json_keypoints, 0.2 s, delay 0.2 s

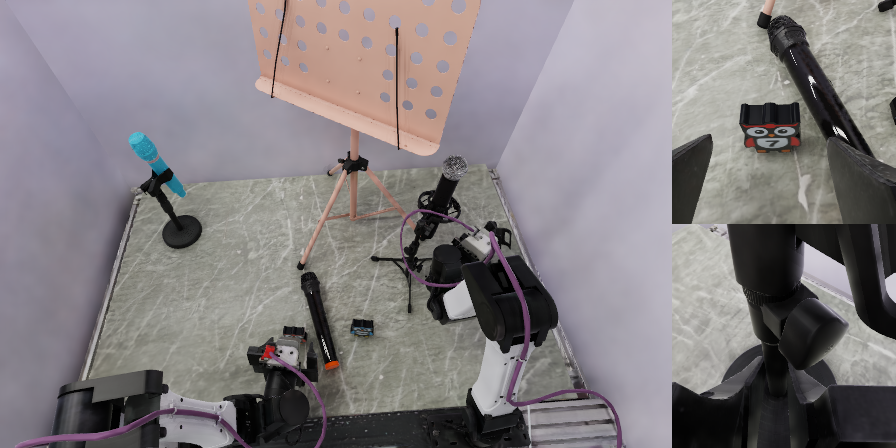R 397 -393 79, 65 -75 -12, -76 -65 -4, 16. L 187 75 80, 97 -15 -18, -15 -99 -2, 85. Camera -84 -25 924, 57 -2 -82, -6 -100 -2
{"right": {"points": [318.7, -302.6, 93.1, 410.3, -381.0, 79.5, 383.2, -404.2, 78.0]}, "left": {"points": [70.1, 93.1, 101.5, 178.7, 23.5, 78.7, 194.9, 127.1, 81.1]}}

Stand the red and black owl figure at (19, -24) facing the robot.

{"right": {"points": [318.9, -302.7, 93.1, 404.5, -386.2, 79.0, 389.4, -399.2, 78.2]}, "left": {"points": [60.8, 90.9, 124.6, 170.1, 22.9, 98.9, 184.4, 128.1, 100.7]}}
